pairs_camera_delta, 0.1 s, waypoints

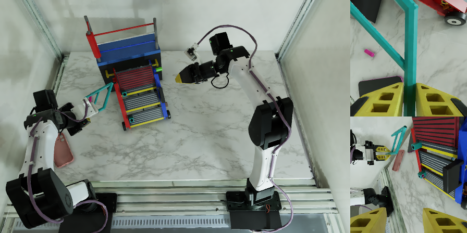R 18 -133 869, -91 27 33, 31 -11 94, 34. L -344 4 917, 26 -8 96, 52 85 -7, 11. Camera 946, 1 -50 -87

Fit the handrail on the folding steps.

R: position x=-11 y=+48 z=-68 rotation rx=+4.0 ry=+0.5 rz=-7.8 grip=-1 | L: position x=+97 y=-21 z=-33 rotation rx=+16.8 ry=+11.0 rz=+20.9 grip=-11
